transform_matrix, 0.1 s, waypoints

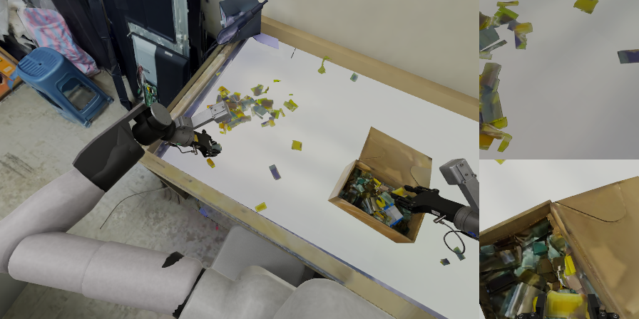R 451 -182 129, 34 48 -81, 83 -56 1, 42. L 334 377 62, 36 -34 -87, -68 -73 0, 29. Camera 108 162 747, 31 17 -94, 49 -87 1
right matrix: 0.446 0.827 0.343 0.451 0.671 -0.562 0.483 -0.182 0.592 0.015 -0.805 0.129; gripper: 0.042
left matrix: 0.635 -0.683 0.361 0.334 -0.593 -0.731 -0.339 0.377 0.495 0.001 -0.869 0.062; gripper: 0.029

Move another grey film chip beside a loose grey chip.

right matrix: 0.462 0.826 0.324 0.451 0.676 -0.564 0.475 -0.241 0.575 0.000 -0.818 0.071; gripper: 0.000
left matrix: 0.643 -0.677 0.358 0.334 -0.587 -0.736 -0.336 0.378 0.491 0.006 -0.871 0.062; gripper: 0.000
